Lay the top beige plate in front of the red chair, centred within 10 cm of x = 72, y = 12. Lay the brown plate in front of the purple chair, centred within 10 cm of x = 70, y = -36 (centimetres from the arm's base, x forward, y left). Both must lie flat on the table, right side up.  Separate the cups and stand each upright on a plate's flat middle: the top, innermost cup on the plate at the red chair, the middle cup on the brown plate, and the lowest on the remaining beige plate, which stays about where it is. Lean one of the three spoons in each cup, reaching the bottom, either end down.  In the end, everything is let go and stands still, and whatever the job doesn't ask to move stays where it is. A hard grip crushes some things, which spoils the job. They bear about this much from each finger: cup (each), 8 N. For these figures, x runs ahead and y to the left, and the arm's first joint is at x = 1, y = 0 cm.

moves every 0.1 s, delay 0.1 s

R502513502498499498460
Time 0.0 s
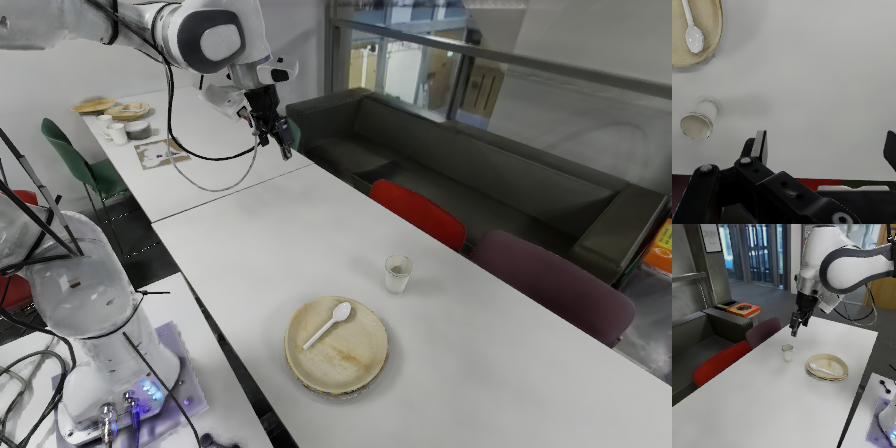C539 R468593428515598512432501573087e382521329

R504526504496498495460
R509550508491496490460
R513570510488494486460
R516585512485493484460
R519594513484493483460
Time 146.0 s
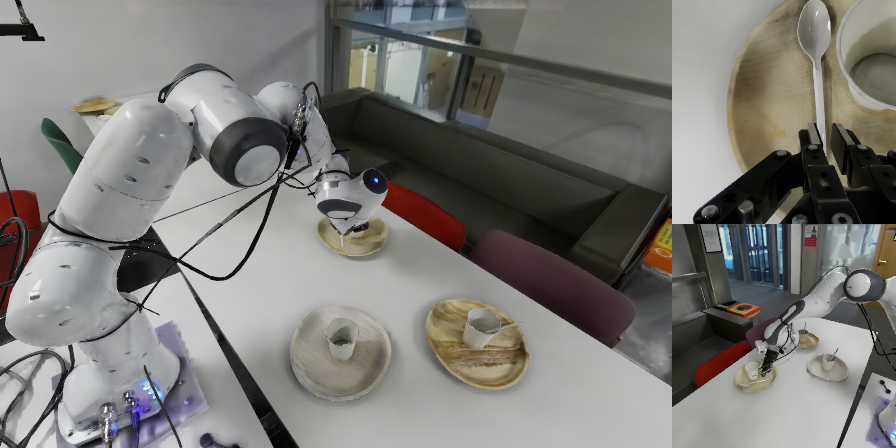C539 R510683466480585548598521505015e461552372

R498515509503499505500
R497512508502499504500
R497509507502499503500
R498509505501499503500
R498510505
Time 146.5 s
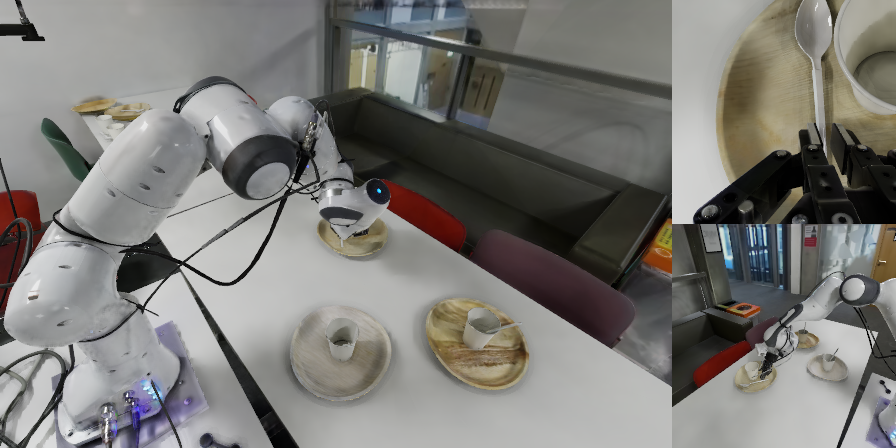C539 R510687468478584549597523505015e464556372

R499508504
R498508504
R498508503
R498507503
R498506503
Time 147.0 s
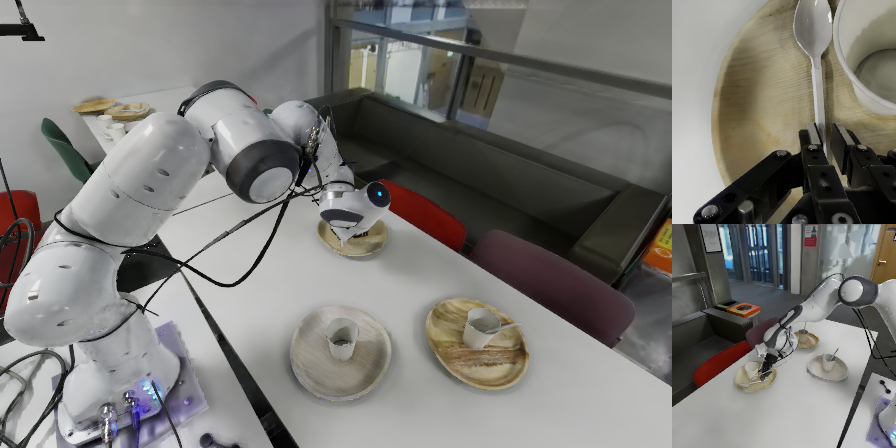C539 R510689468477584550597523505015e465558372

R499505503
R499504503
R499503503
R498503503
R498502502
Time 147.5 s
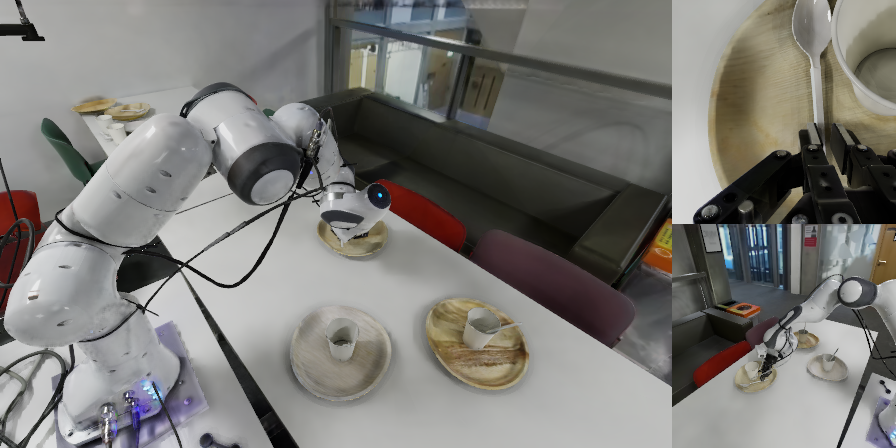C539 R510690468477583550597524506015e466559373

R498501501
hold
hold
hold
hold
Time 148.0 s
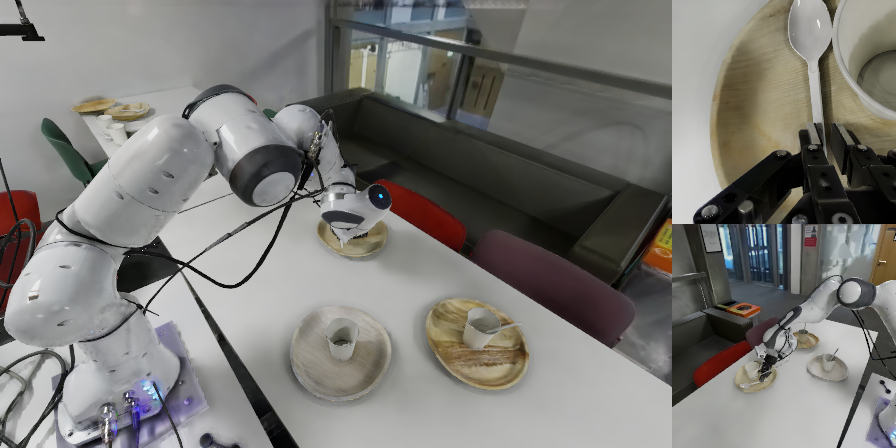C539 R510690469475583550597525506015e466559373

hold
hold
R500500499500500500485
R500500499500500500485
R500500499500500500488
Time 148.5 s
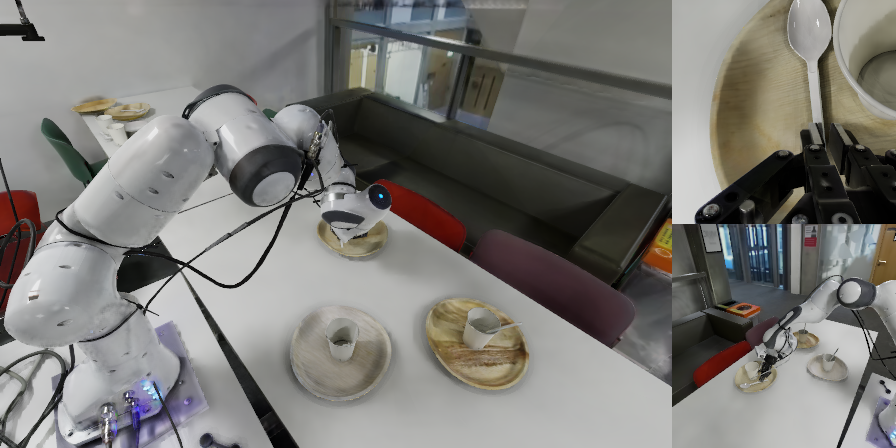C539 R510690469475583550597525506010e466559373

R500500499500500500493
R500500499500500500494
R500500499500500500494
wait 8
R500492499
R499483500
R498469500
R496457501
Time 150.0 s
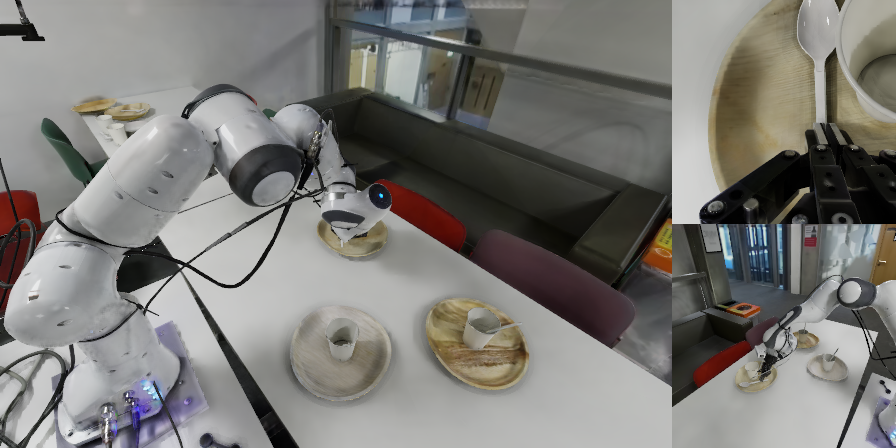C539 R510689469475583550597525507006e466558372

R496442498
R495433494
R499432492493497497495
R503435490488492493495
R509449491481486487495
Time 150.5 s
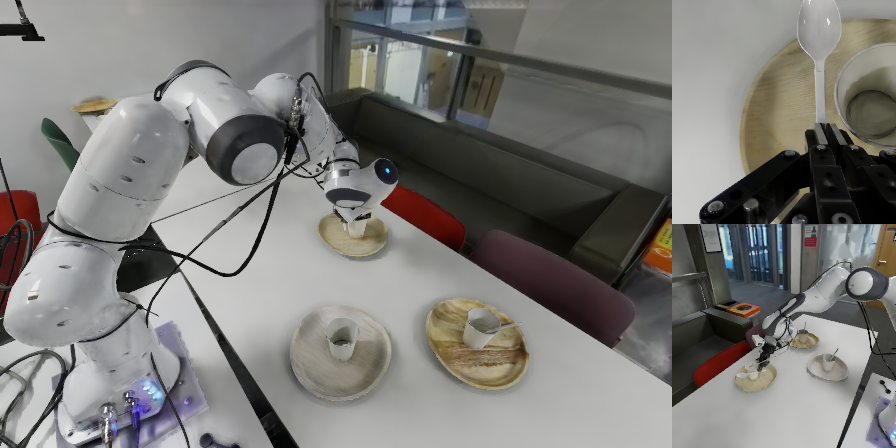C539 R512667469475584548597522513006e458548372

R514462495477483483495
R517471501476481481495
R520477504476480481495
R523479505476480481495
R526480505476479480495
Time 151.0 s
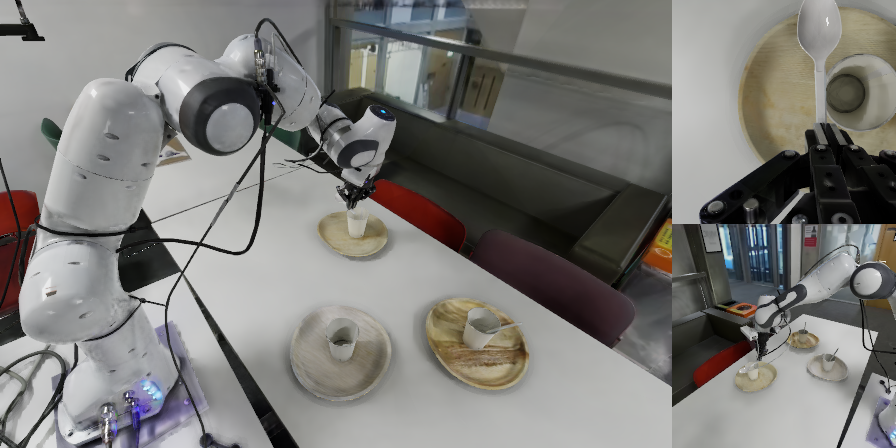C539 R516655467487598516593507536006e450543377

R528480507476479480495
R528481509476479480495
R529482511477479479495
R530482512477478479495
R528483512480480481495
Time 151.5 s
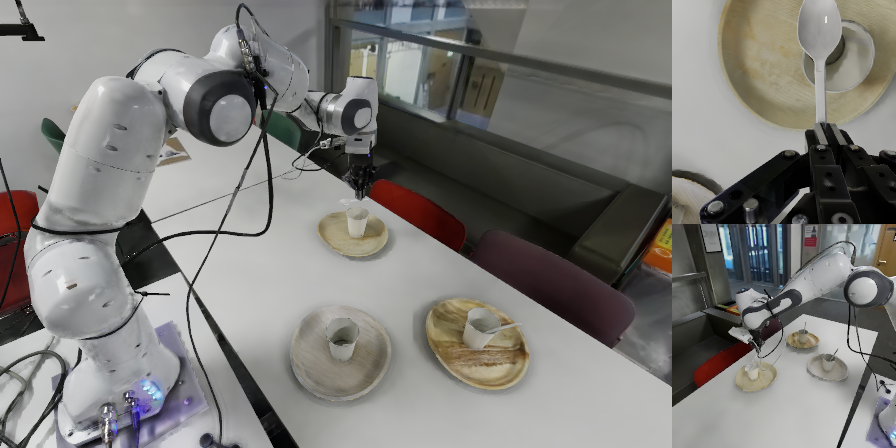C539 R523647467508599488581501559006e446545385

R525484512482481483495
R519490511488487489495
R514495510493492493495
R510498509497495496495
R509500507498497497495
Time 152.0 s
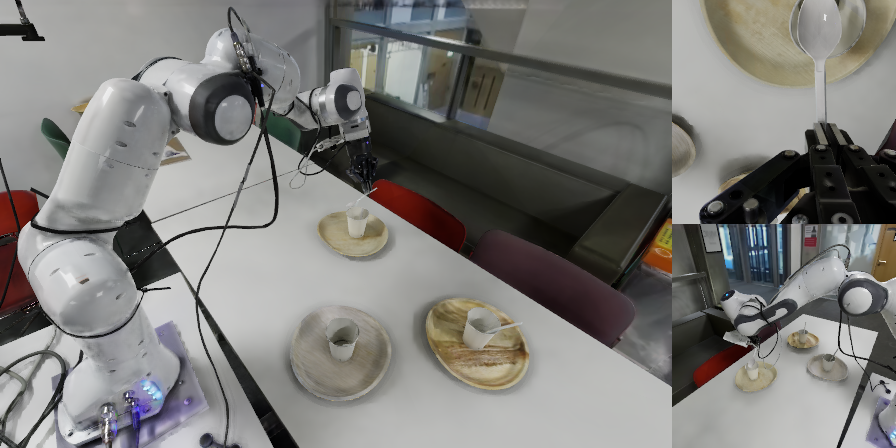C539 R529642468526593474569501572006e443549391

R506500507499497497495
R505500508499497497495
R503500508499498498495
R501500507
R501500504
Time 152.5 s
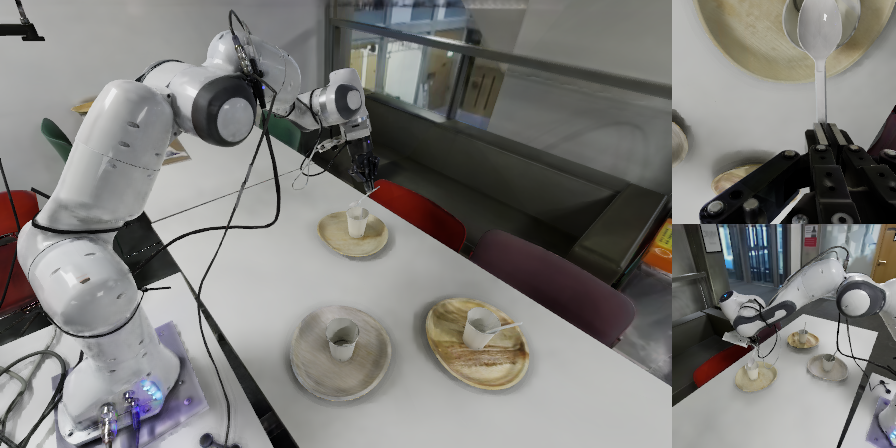C539 R530642470528592473568500574006e444550392

hold
hold
R500500498
hold
hold
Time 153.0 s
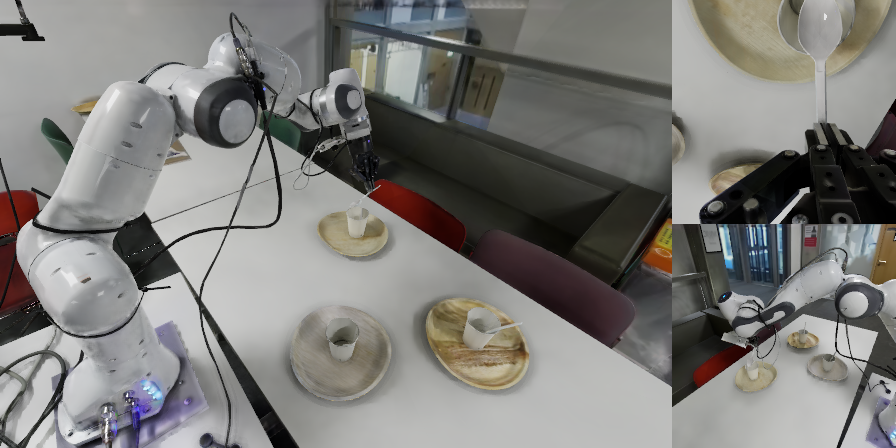C539 R531642470529592473568500574006e443552394

hold
R504503499496500496495
R509505499492500492495
R507516503489500488495
R502526509489501486495
R496536514489502485495
R492541516489502485495
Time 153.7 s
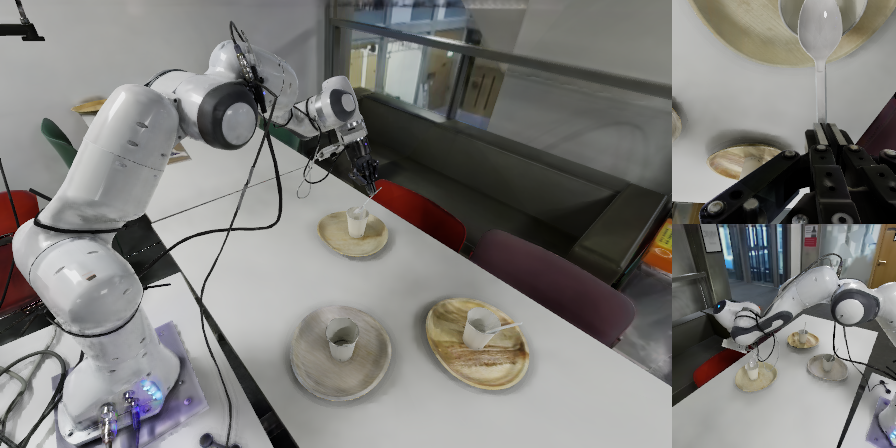C539 R532646469538585464566502575006e442556398

R495538513492503488495
R498533510495503491495
R502527505499503494495
R505523502501503496495
R505514501502502497495
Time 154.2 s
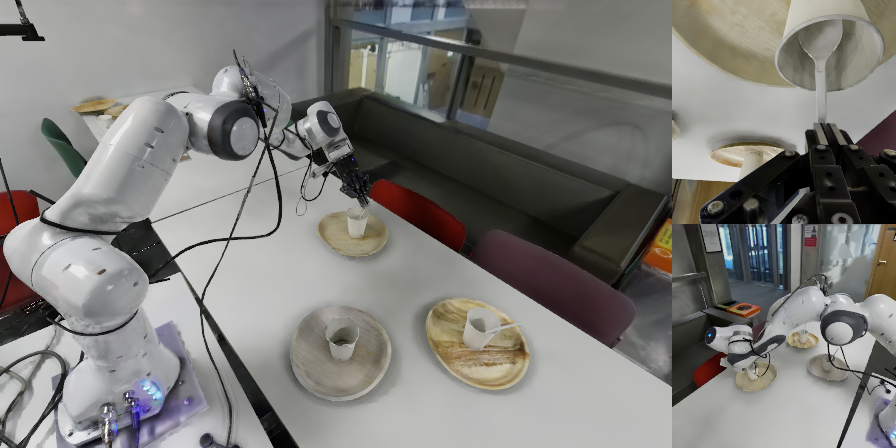C539 R529661472547576455567503575006e440566406

R504508502502502497495
R503503504503501498495
R502502505503501498495
R502502504503501498495
R501503504503501498495
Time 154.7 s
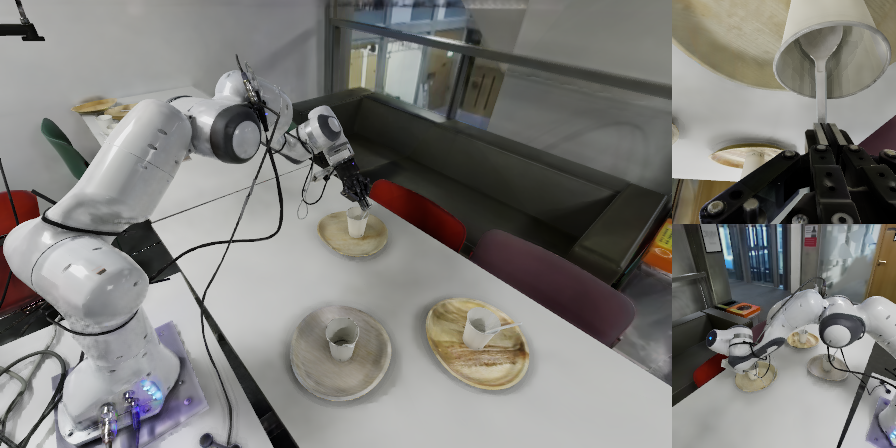C539 R530662472547575454567503574006e440568407

R501503503503501498517
R501503503502500499517
R500502502501500499516
R500502500500500500506
hold
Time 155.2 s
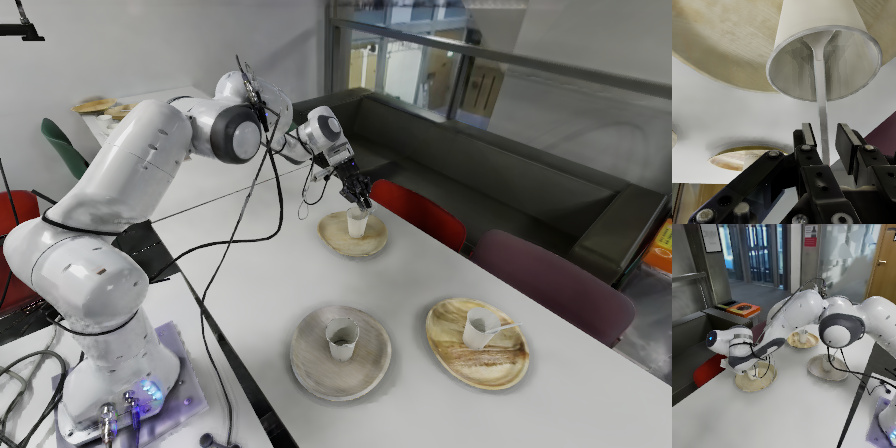C539 R530662473548575455568500573023e440568407

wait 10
R495489505
R490480509
R485466513
R480455514
R477441509500501502500
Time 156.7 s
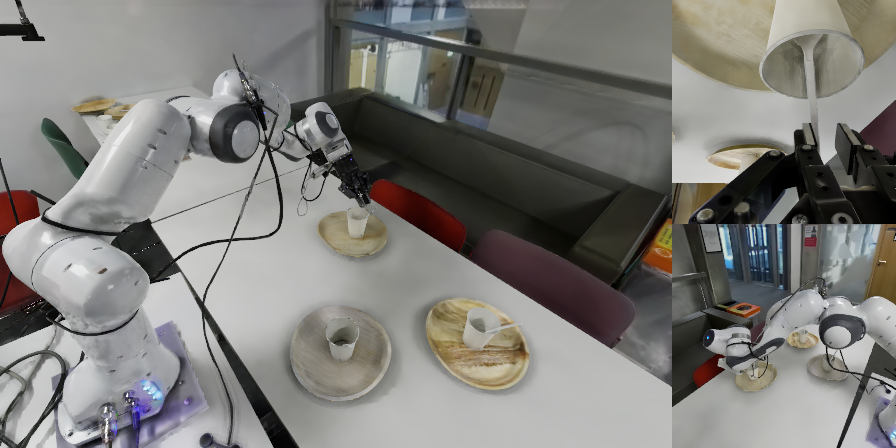C539 R528657477550575457567498574022e438566407

R475431504500501504500
R468431485505500510540
R461434469509500516540
R455441454511500520540
R451446446513499521540
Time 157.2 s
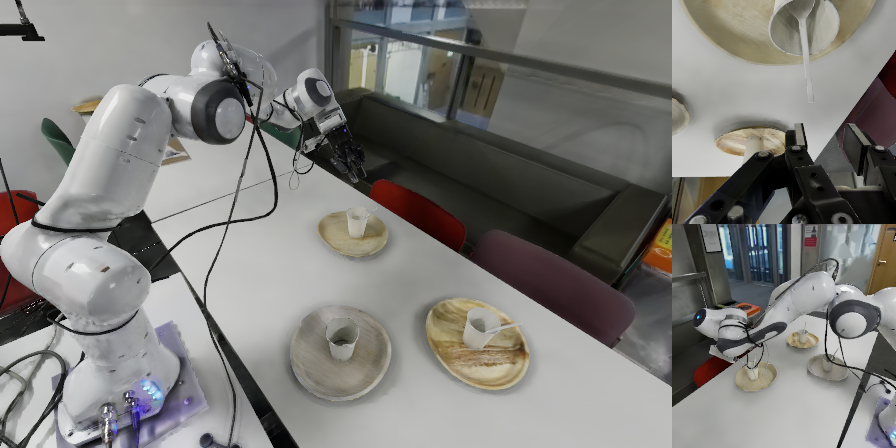C539 R520633477544581461568497573044e433553400

R454458451512498518540
R458469457511498515534
R466485470507498511524
R475497481504498508516
R482503489502497505506
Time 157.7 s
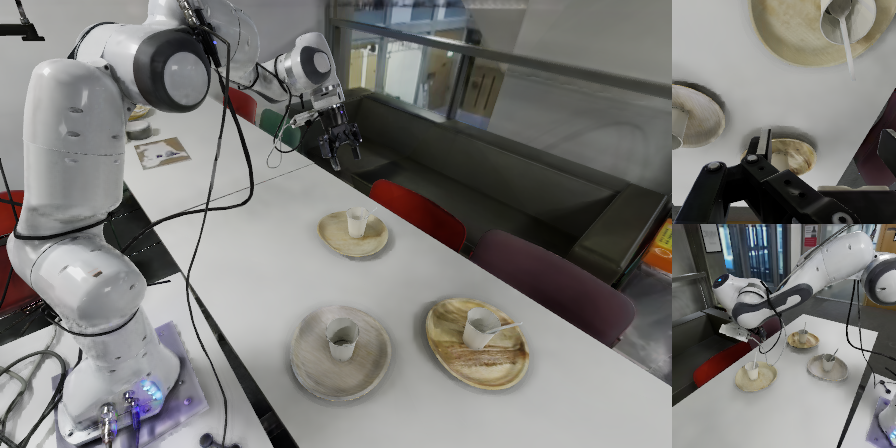C539 R511620465532590471569499572087e429535385

R487506495501497504500
R489504497501498504500
R491501497501498504500
R493499497502499503500
R495497497
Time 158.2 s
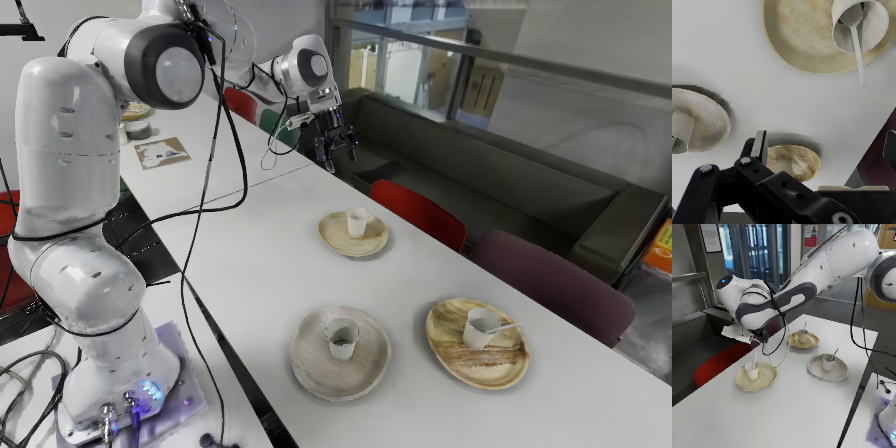C539 R509622464530591472568500573087e428533382

R497497498
R498499499
hold
R500502501
R501502501
